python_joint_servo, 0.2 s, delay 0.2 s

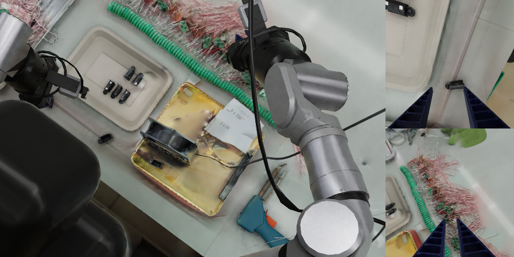R joints -97 -62 97 -87 54 -28 57, 518 -67 219, 35 61 -71, 87 -50 -1, 20. L joints -64 82 -97 -135 -126 -51 -100, 193 240 43, 1 -13 -99, -95 -32 4, 49. Camera 156 -201 1197, 14 10 -98, 58 -81 0
right.servo_j([-1.697, -1.082, 1.700, -1.521, 0.946, -0.483, 0.999])
right.gripper.move(0.020)
left.servo_j([-1.113, 1.439, -1.697, -2.354, -2.203, -0.891, -1.739])
left.gripper.move(0.049)

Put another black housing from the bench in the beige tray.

right.gripper.move(0.019)
left.servo_j([-1.123, 1.329, -1.670, -2.385, -2.229, -1.118, -2.000])
left.gripper.move(0.050)
